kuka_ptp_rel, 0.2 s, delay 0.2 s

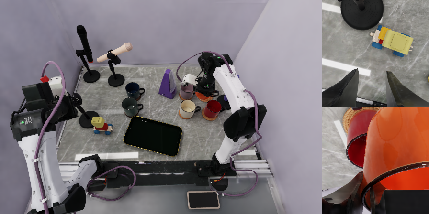R joints 13 105 108 -88 -1 -66, 341 -257 209, 11 3 -99, 98 -19 11, 8. L joints 15 53 81 -74 1 0, 191 359 300, 67 17 -72, 25 -97 1, 30. Camera -124 7 858, 51 -3 -86, -2 -100 2

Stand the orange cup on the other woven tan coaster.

R: PTP_REL {A1 -2.70, A2 3.27, A3 1.99, A4 0.47, A5 -0.08, A6 -7.30}
R: GRIP(0.0)
L: GRIP(30.0)
